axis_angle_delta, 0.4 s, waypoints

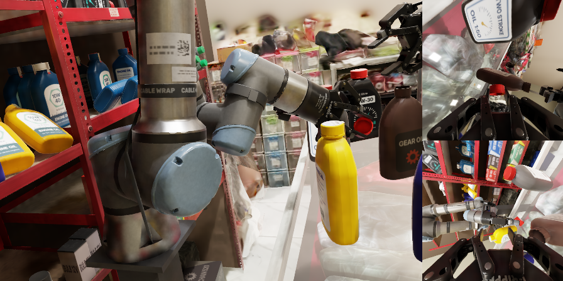R 304 -67 270, -46 78 -43, 22 -37 -90, 64. L 267 -28 139, 42 -72 -55, 44 -36 82, 38. Camera -555 -6 380, 89 35 -28, 32 -93 -16

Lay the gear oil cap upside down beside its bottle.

right position: 0.0 0.0 0.0; gripper: 6.4
left position: 0.0 -0.6 -4.0; rotation: -0.34 0.75 0.56 33.2; gripper: 2.4
